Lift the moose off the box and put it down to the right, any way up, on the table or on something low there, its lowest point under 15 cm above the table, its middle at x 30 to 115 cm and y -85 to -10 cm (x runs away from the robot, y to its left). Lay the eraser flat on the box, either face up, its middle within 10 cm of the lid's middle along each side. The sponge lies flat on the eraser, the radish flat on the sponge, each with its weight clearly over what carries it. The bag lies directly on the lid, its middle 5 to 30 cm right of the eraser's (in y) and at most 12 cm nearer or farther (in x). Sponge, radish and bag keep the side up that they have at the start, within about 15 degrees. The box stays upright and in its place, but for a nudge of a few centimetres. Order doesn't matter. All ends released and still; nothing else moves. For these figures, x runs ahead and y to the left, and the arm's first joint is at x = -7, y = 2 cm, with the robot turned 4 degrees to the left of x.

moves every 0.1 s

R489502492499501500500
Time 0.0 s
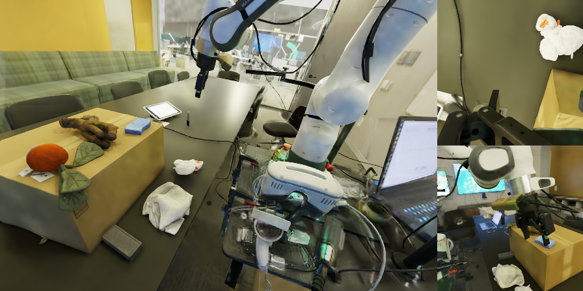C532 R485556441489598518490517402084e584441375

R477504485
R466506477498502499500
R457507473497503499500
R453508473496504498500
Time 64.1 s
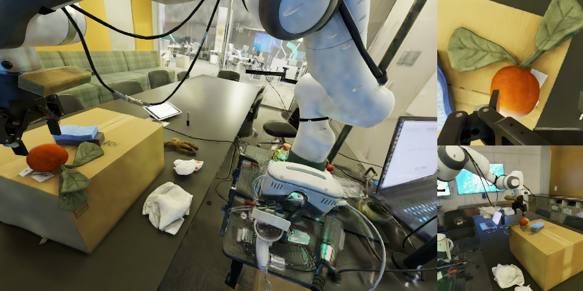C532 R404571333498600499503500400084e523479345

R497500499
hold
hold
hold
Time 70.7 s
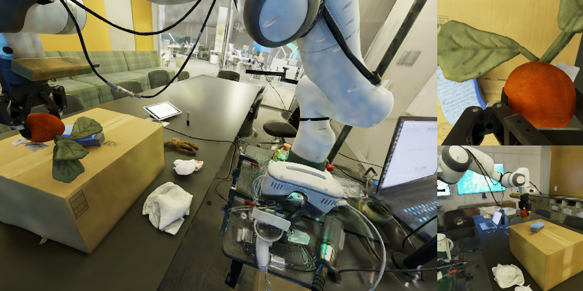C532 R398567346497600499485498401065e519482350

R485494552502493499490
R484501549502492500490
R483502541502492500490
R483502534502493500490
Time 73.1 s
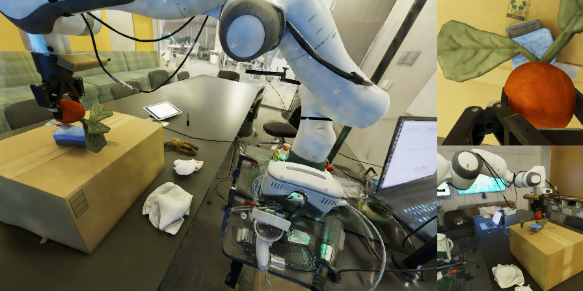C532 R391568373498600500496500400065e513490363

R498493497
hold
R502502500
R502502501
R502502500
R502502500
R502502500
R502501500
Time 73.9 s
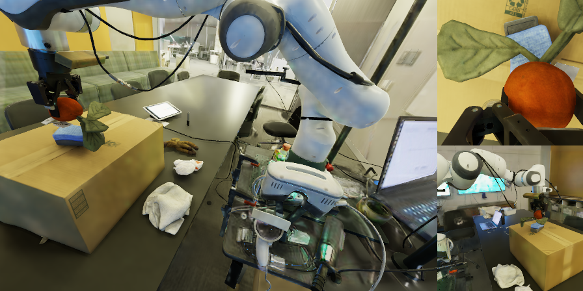C532 R391567372497600500496500400065e513490363

hold
hold
hold
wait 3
R500505499
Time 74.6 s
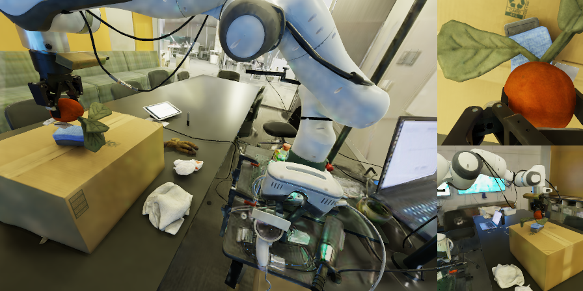C532 R391568372498600500496500400065e513490363

R500510499
R500513499
R500510499
R499509499
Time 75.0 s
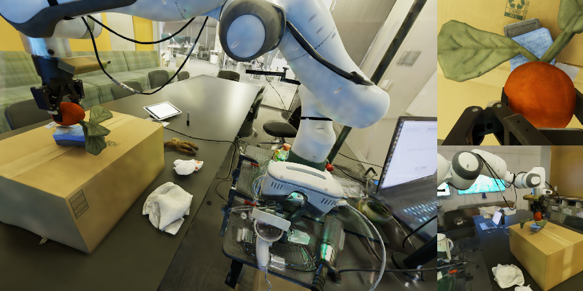C532 R391571372498600500496500400065e513490362

R499509499
R498510499
R498511499
R498511500
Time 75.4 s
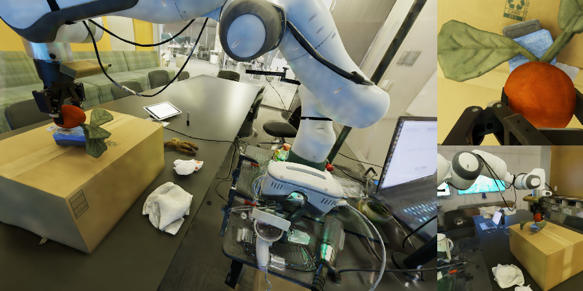C532 R392573372498600499496499400065e513490362

R497510500
R497507500
R497505500
R496504500
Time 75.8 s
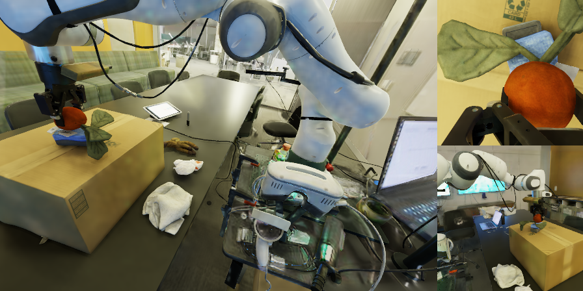C532 R392574372498600499496499400065e513490362

R496503500
R496503500501500501520
R497503500501500501520
R497503500501500500520
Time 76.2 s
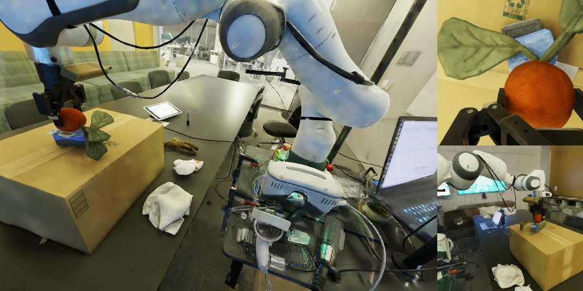C532 R391574372497600499496499400076e513491362

R498502500501501500513
R499501501501501500505
R498500502
R498499502
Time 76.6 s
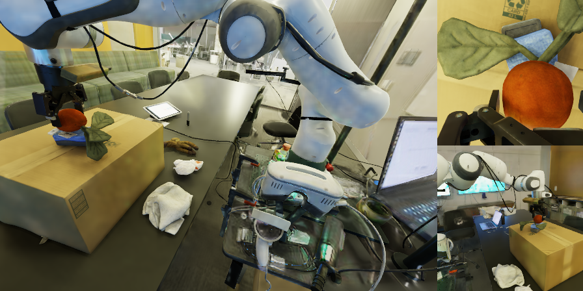C532 R391575372497600500497500400085e513491362

R498499501
hold
hold
hold
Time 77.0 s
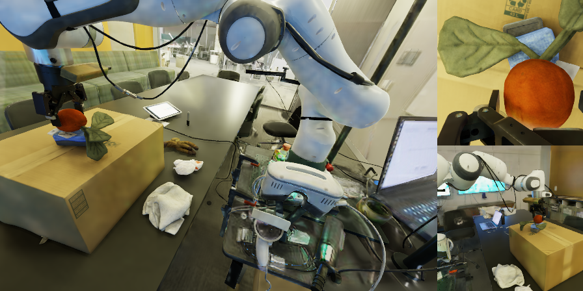C532 R391575372497600500497500400085e513491362

hold
hold
hold
hold
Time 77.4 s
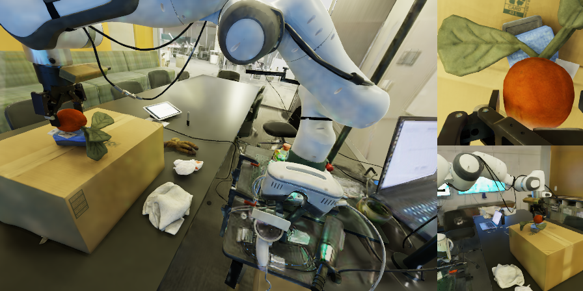C532 R391575372497600501496500400085e512492362

hold
hold
R502500500
R502500500
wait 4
R501487500
R501474500
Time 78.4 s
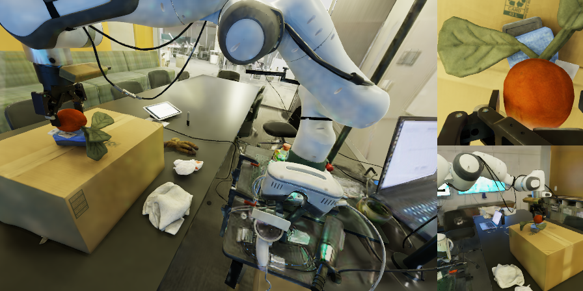C532 R391574372497600501496501400085e513491362

R510458506500498500500
R521447511500497500500
R534459518500495499500
R546476522499493499500
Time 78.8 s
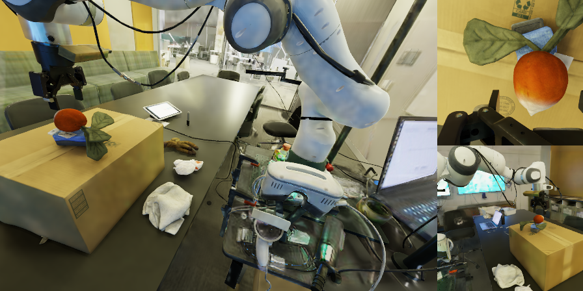C532 R393562376496600502496501400085e516485363

R555494523499491498500
R547503516499492499500
R549507514499491499500
R550507513499490500500
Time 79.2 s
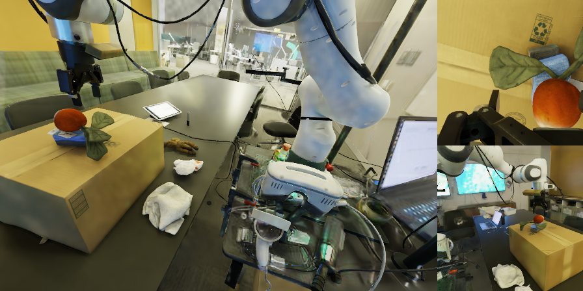C532 R403561383499600501501501400085e522474364

R554506516499489500500
R545503512499491501500
R546502512499491501500
R548502513500490502500
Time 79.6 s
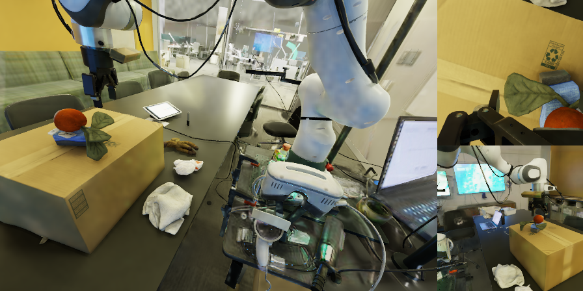C532 R414563389500600500506500400085e529466365

R552504516500489502500
R543503511500491502500
R545503511499491502500
R546502512499490502500
